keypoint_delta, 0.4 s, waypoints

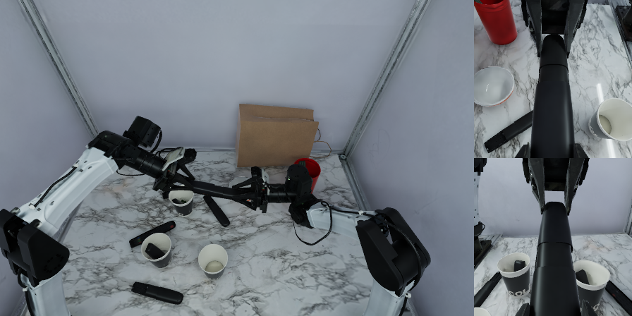R 13 615 432, -100 2 0, 0 2 100, 35. L -122 573 436, 80 60 -3, 1 -7 -100, 32. Camera 853, 2 73 68, 100 -2 0

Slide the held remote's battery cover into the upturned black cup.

R497500496500501536500500465 L503497498501501532502496469
